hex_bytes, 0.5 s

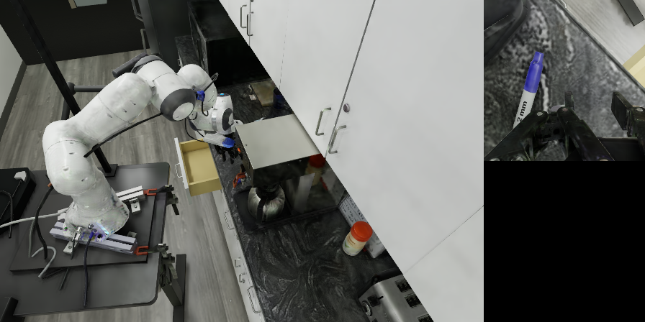R -68 1075 950, 5 97 -26, -87 17 47, 44. Camera 1162, 0 75 66, 100 0 0

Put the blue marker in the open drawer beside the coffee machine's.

7726348507ED7D59C570D
